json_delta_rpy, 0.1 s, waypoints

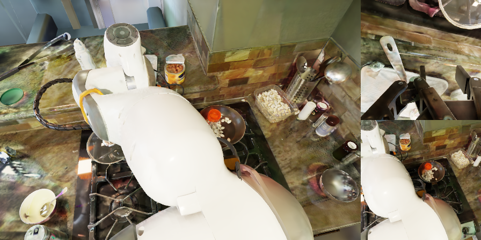R 721 153 239, 38 16 -91, -28 96 5, 45. Camera 155 50 814, 58 -10 -81, -18 -98 0

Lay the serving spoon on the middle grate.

{"arm": {"position": {"x": 50.3, "y": 2.6, "z": 0.6}, "rotation": {"roll": -0.5, "pitch": 0.0, "yaw": 0.1}, "grip": 0.52}}
